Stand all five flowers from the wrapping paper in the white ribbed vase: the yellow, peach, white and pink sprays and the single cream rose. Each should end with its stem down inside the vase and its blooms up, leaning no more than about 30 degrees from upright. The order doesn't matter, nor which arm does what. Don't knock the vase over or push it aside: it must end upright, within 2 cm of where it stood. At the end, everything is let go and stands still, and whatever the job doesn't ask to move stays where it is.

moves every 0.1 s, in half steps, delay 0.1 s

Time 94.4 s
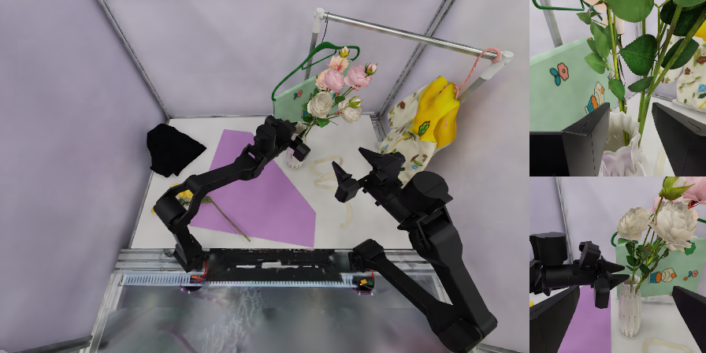C560 R550617330451511587587501549086 L527642378570509571570516430037

L450456448
L463468464
L483484482
L494494492
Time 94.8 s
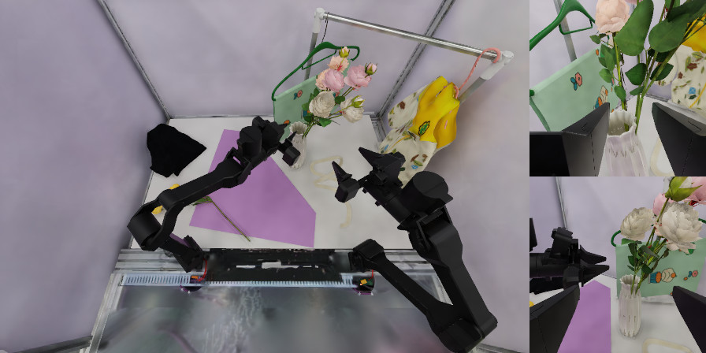C560 R550617330451511587587501549086 L518633369570508571570516430037

hold
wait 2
L495504503498498501500
L485522511490496502500
L471548522478492506500
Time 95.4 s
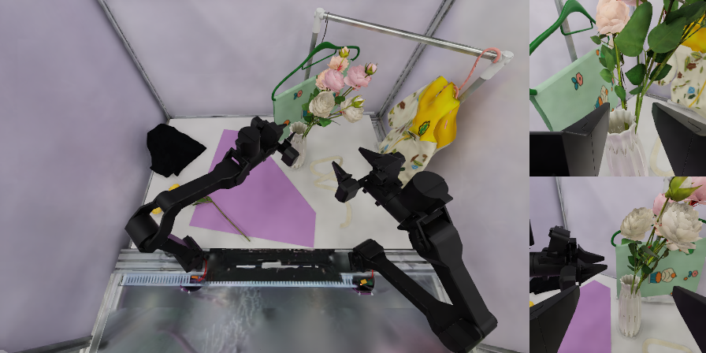C560 R550617330451511587587501549086 L517634369569510572570516430037

L455572532466486507500
L438592533454480506500
L419608531447476505500
L404620525441470505500
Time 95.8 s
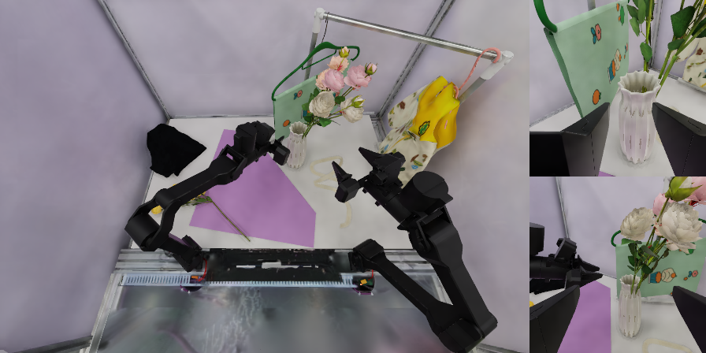C560 R550617330451511587587501549086 L506649374560531574577502437037

L390626514434462506500
L377628497429456504500
L370626477428452501500
L366616459428446501500
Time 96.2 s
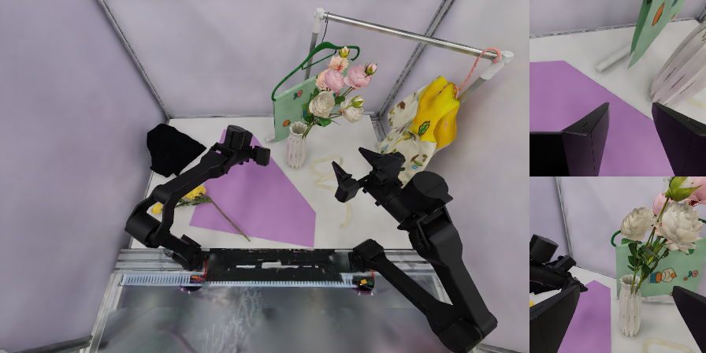C560 R550617330451511587587501549086 L483673375538566565592482465037

L368606440428442501500
L377592425429440500500
L387576413433440498500
L402558407437442498500
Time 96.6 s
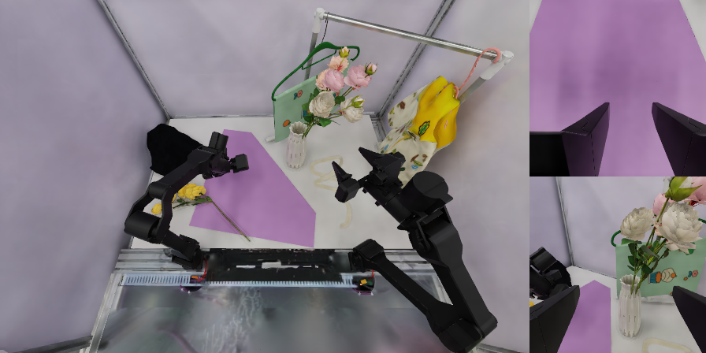C560 R550617330451511587587501549086 L458692362516592536596477515037

L416544404441444501500
L433530408448450502500
L447518419456456501500
L463510434465464501500
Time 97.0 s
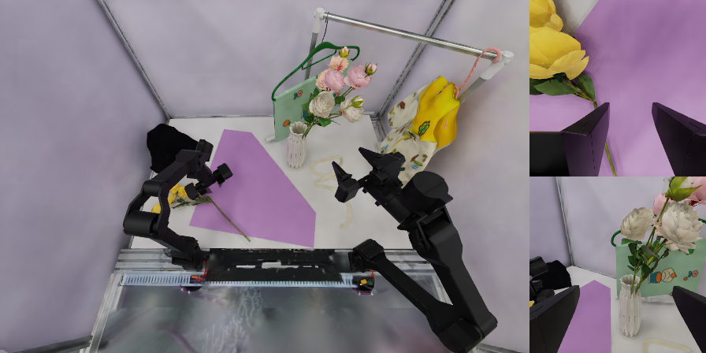C560 R550617330451511587587501549086 L442700344508600503582492556037

L475504450474472501500
L485502472485484500500
L493500490494494501500
hold
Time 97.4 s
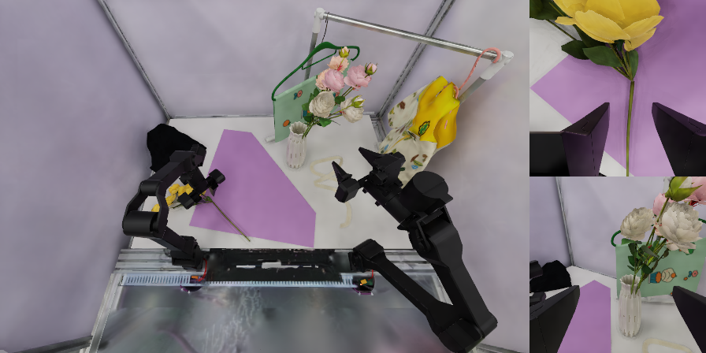C560 R550617330451511587587501549086 L437700336508599489572502569037

hold
hold
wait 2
L500504500500500500482
L503508501500500500482
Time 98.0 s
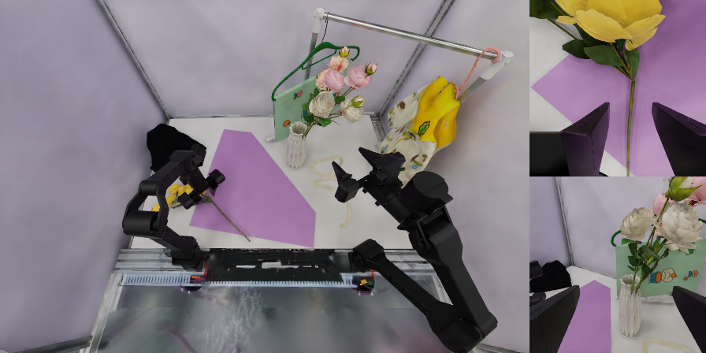C560 R550617330451511587587501549086 L437700336508599488572502569031

L502510499500500500493
L502510499500502500506
L502510499
L502510499
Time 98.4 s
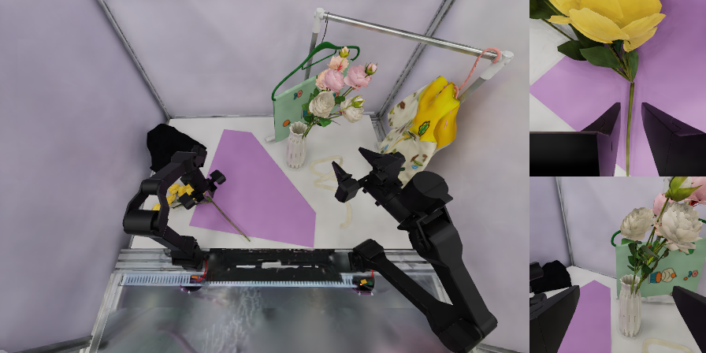C560 R550617330451511587587501549086 L438702336508599489572502569018

L501510497
L502510499
L502510499500502500500
L502510499
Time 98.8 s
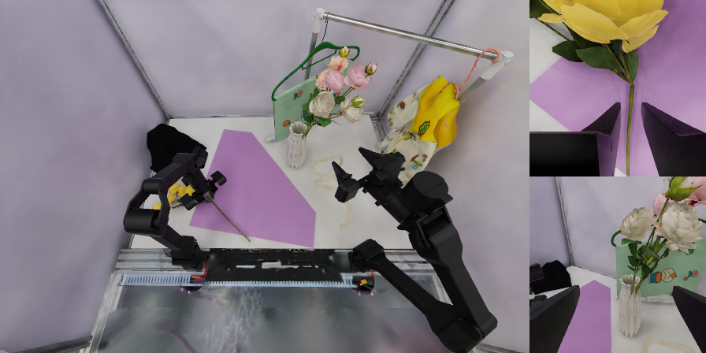C560 R550617330451511587587501549086 L438704336508599489573502569018

L502510499
L502506499
L499506498
L501508497
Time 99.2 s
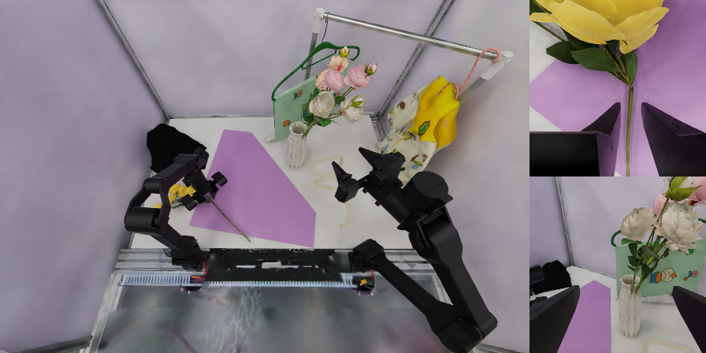C560 R550617330451511587587501549086 L438705336508599489573502568018

L501510497
L501510497
L501510497
L501512497
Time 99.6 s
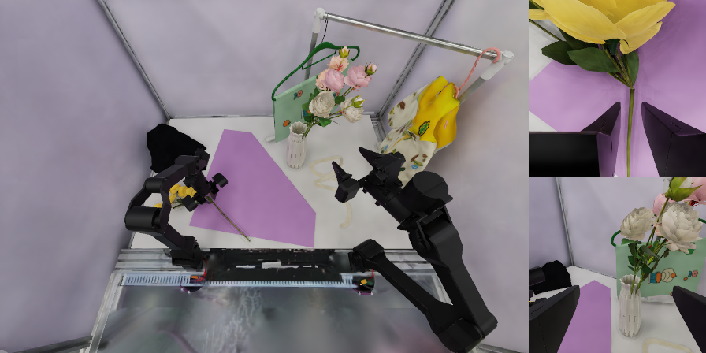C560 R550617330451511587587501549086 L439707336508599489573502568018

L501510497
L501510497
L501510497
L501510497
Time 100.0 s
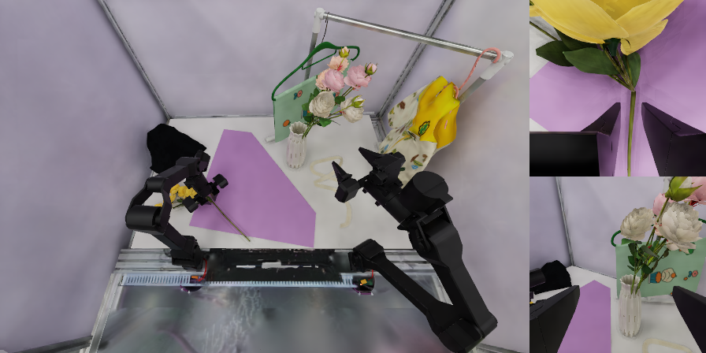C560 R550617330451511587587501549086 L439709335508599489573502568018

L501510497
L501510497
L501510497
L501508497
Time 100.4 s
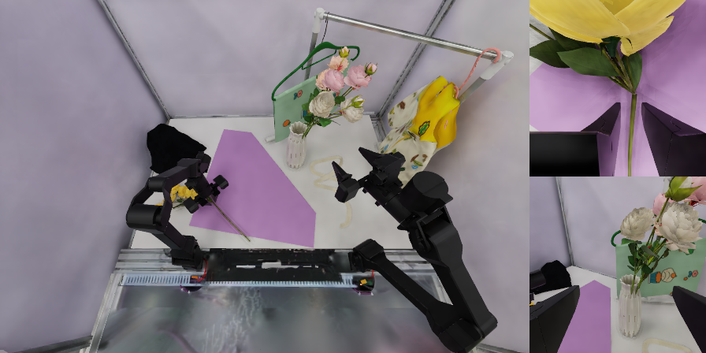C560 R550617330451511587587501549086 L439711335508599489573502568018

L499506498
L499508498
L499508498
L500508500
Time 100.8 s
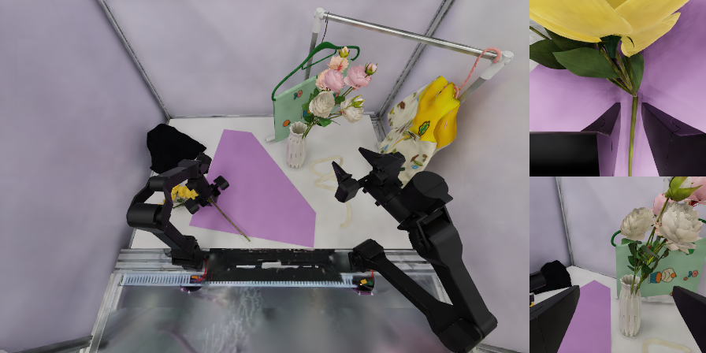C560 R550617330451511587587501549086 L439712335508599489573502568018

L500508500
L499508498
L501510497
L500500500
